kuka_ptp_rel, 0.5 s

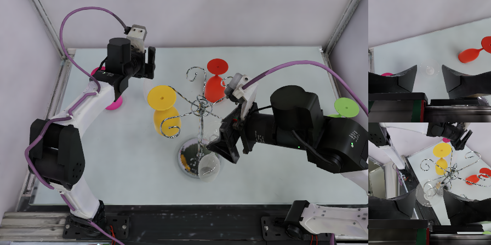R joints 58 60 86 -51 -6 5, 133 -51 373, 39 83 -41, 87 -47 -12, 71. L joints -15 99 77 -5 0 1, 491 171 210, 87 -23 -44, -27 -96 -1, 70. Camera -178 5 941, 51 3 -86, 1 -100 -3

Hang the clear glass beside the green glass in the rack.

R: PTP_REL {A1 2.10, A2 -4.95, A3 -10.18, A4 7.99, A5 3.51, A6 -0.40}
R: GRIP(29.7)
L: GRIP(69.8)
